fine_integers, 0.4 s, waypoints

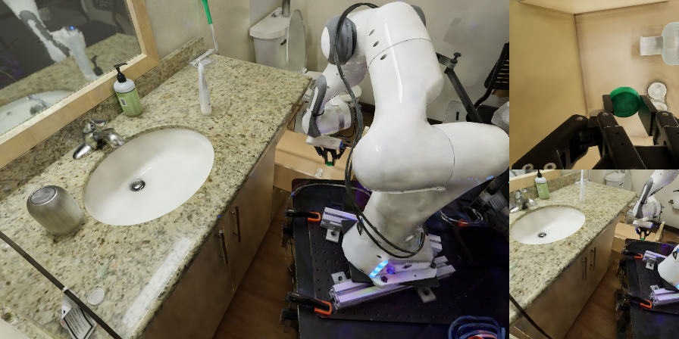R 537 -10 -274, -12 -20 -97, 47 85 -23, 31. Camera -356 276 608, 68 4 -73, 6 -100 0
53656,-1034,-27367,-7622,-29554,3433,3134

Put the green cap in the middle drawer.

54268,-1570,-34618,-7807,-29713,3152,13
